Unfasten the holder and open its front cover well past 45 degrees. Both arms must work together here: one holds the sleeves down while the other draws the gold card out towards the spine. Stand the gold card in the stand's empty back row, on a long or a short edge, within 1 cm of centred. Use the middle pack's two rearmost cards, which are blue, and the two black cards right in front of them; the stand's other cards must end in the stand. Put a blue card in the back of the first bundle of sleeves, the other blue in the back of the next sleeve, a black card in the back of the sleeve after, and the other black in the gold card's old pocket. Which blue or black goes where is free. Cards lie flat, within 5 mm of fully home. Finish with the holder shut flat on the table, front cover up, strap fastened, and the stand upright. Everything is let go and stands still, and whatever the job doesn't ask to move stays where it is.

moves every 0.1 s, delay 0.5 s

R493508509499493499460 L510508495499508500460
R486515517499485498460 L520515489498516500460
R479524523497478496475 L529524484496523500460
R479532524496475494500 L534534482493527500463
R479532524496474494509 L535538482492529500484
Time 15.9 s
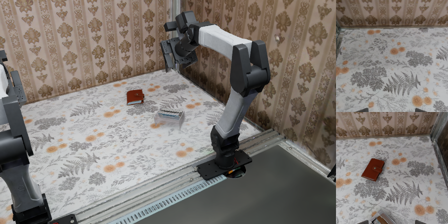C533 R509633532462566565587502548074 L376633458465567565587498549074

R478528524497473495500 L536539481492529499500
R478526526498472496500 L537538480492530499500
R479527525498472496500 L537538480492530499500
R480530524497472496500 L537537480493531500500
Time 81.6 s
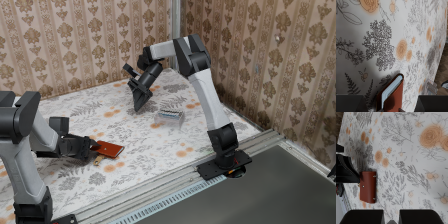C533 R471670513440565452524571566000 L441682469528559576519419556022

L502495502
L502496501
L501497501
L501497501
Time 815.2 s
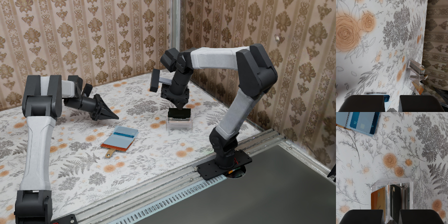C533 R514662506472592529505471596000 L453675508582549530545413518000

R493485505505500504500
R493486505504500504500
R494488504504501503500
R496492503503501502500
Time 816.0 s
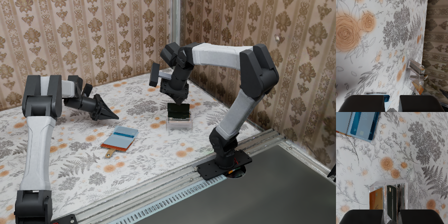C533 R513657506469590531505469595000 L453675508582549530545413518000

hold
hold
hold
hold
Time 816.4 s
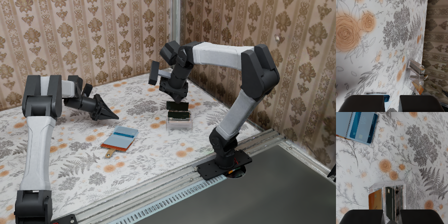C533 R512655506468589533506468594000 L453675508582549530545413518000

R495496496500507500500
R491492491501514500500
R488492487502521499500
R491497485501526498500
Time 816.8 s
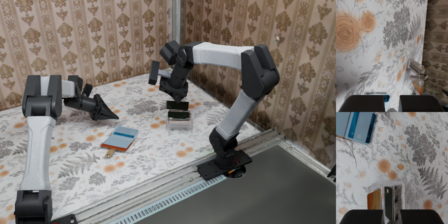C533 R512655507469589533507467594000 L453675508582549530545413518000

R491503483503522496500
R489504483506516496500
R486506481508511495500
R485507481509509494500
R484508480509507494500
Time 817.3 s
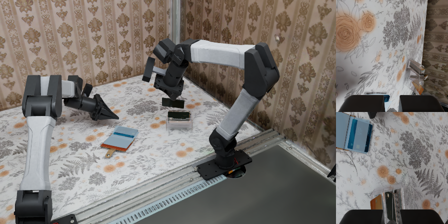C533 R507651503470587539516464592000 L453675508582549530545413518000

R483508481510507494500
R482508483511506495500
R481509485511506495500
R480511490512506495500
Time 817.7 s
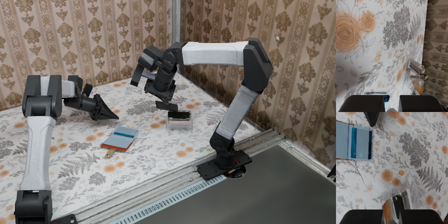C533 R500651496476585547525458587000 L453675508582549530545413518000

R478513495513505495500
R477515499513505494500
R475516502513504494500
R474516503513503495500
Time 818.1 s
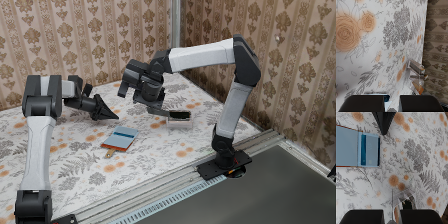C533 R493652489480581555524450583000 L453675508582549530545413518000

R478514503512502496500
R483512503510502496500
R490509503507501496500
R491509503506501496500
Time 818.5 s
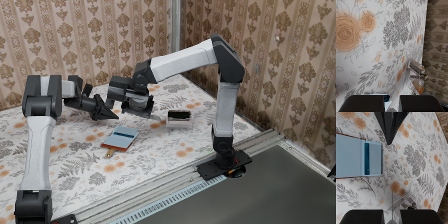C533 R484656485486574566523438575000 L453675508582549530545413518000

R492510502505501496500
R492511501504501496500
R494511500504500496500
R494511500504500496500
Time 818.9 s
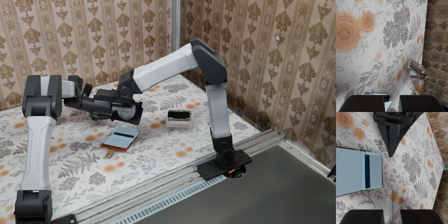C533 R476659485489567574523430567000 L453675508582549530545413518000

R494511501504500495500
R493512501504500495500
R496511501503500496500
R499509500501500496500
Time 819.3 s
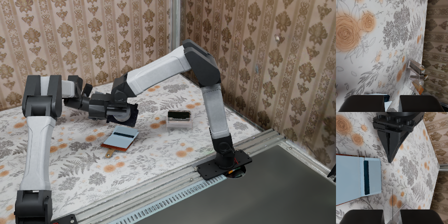C533 R473660485490563577523426564000 L453675508582549530545413518000

R501508500501500496500
R501508500500500496500
R502509500500500496500
R502510500500500496500
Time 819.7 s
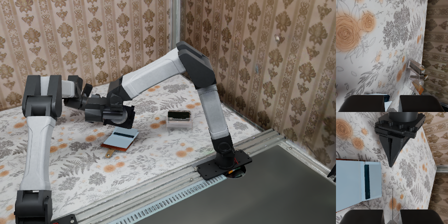C533 R470661486490560579522424561000 L453675508582549530545413518000

R503508500500500496500
R503506500
R503503500
R502502500
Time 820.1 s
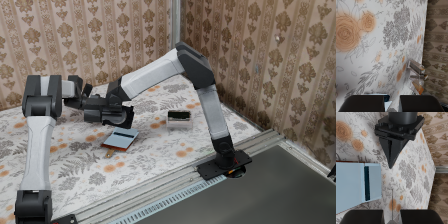C533 R470661486490560579522424560000 L453675508582549530545413518000

R502502500
R502502500
R502501500
R502501500
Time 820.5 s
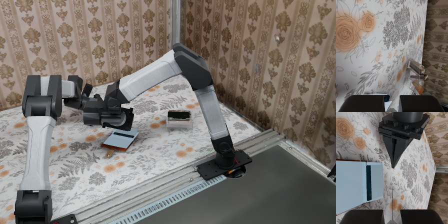C533 R470663486491560580520423560000 L453675508582549530545413518000

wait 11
R496504499501500499500 L500502498497496507500
R492508499503499499500 L501505496493493514500
R487511498504499499500 L499506494491489520500
R484509498505499500500 L501501494492489523500
R480507499506499502500 L501495498497491517500
R476504499506498504500 L498494502500494511500
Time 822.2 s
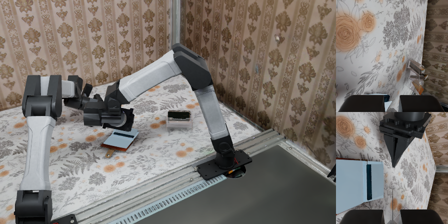C533 R470663486492560580520423560000 L453675508582549530546413519000

R475502499506498505500 L495497502501495506500
R477501499506498504500 L496499500501497503500
R478500500505499504500 L497499499501498502500
R478500500504499504500 L498498499
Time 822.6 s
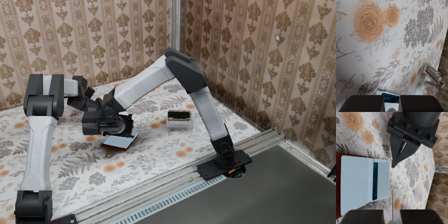C533 R470669485495558581513420558000 L454680505570565529558424531000

R478499500503500505500 L498498500
R478499500502500505500 L498499500
R479499500502500505500 L498500499
R481500500502500505500 L499501499
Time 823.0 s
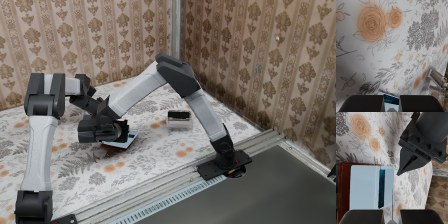C533 R466673484494554584512417555000 L454681506565569530561428533000

R484499500502500505500 L499501499
R483498500501500505500 L499501499
R482498499501500505500 L498503499
R482498499501499505500 L498503499
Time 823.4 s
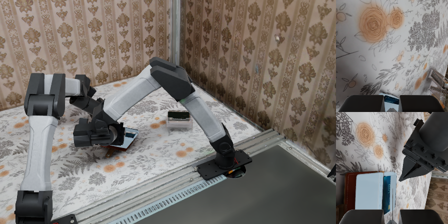C533 R462675484494553585511416553000 L454681506565569531561428533000

R486497500501500504500 L499504498
R488496500501500504500 L499506498
R488495500501500504500 L499506498
R489494500501500504500 L498505498
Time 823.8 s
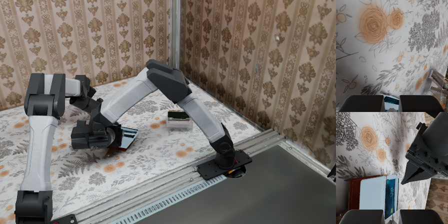C533 R460676484494552585511415552000 L454682506565569531561428533000

R490495500501499504500 L498505498
R493495500501500503500 L499505498
R495497500 L499505497
R497498500 L499504498
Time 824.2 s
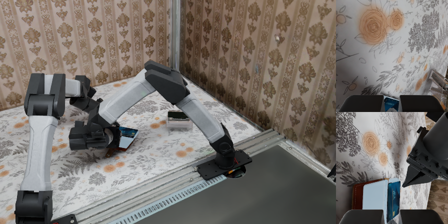C533 R458677484494552585512416552000 L454682506565569532561428532000

L498504498
L499502499
hold
hold
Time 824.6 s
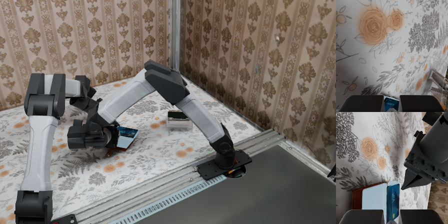C533 R456676484492551586514416552000 L454682506565569532561428532000

hold
hold
hold
R501502500 L500500501
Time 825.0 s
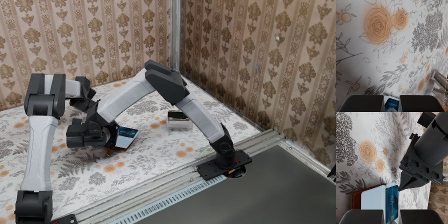C533 R456676484491551586515416551000 L453683506564570532561428533000

R501504500501500499500 L500501501
R501506500502500499500 L501502502
R501507500 L501503503
R500507500503500500500 L501504502
R500506500 L501505503
R500505500 L500506502
R501503500 L500507502
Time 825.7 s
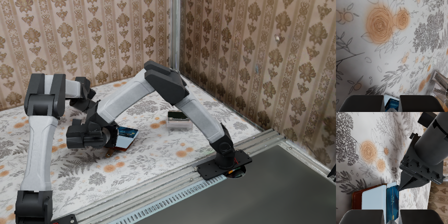C533 R456676484492550586515415551000 L453684506564570532562429534000

L501508502
L501509501
R501502501 L501509501
R501502501 L500509500
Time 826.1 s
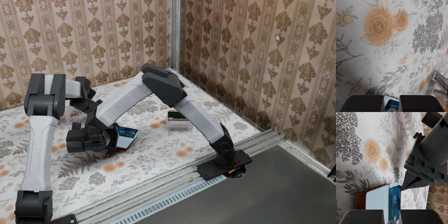C533 R456678484492549587513414549000 L453684506564570533562429533000

R502502501 L500509500
R502501501 L501509500
L501509500
L501508500
